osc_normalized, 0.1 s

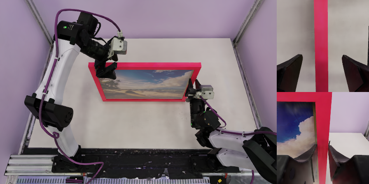R 298 -206 236, 96 -1 28, -1 -100 2, 20. L 314 117 316, 4 -70 -71, -100 2 -7, 81. Camera -178 16 968, 50 1 -86, 0 -100 -1

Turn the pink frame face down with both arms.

[0.000, 0.000, 0.000, 0.000, 0.000, 0.000, 1.00, 0.000, 0.000, 0.000, 0.000, 0.000, 0.000, -0.85]
